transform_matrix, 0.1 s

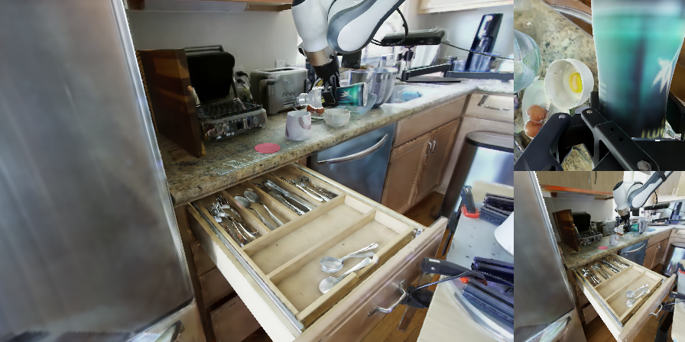R 540 -171 155, -3 -60 -80, -28 77 -57, 62. Camera 152 650 340, 61 -65 -46, -74 -67 -4
matrix: -0.958 -0.285 -0.032 0.540 -0.209 0.770 -0.602 -0.171 0.196 -0.570 -0.798 0.155; gripper: 0.062

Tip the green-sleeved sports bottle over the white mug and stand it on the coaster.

matrix: -0.955 -0.294 -0.045 0.541 -0.207 0.767 -0.607 -0.172 0.213 -0.570 -0.794 0.158; gripper: 0.023
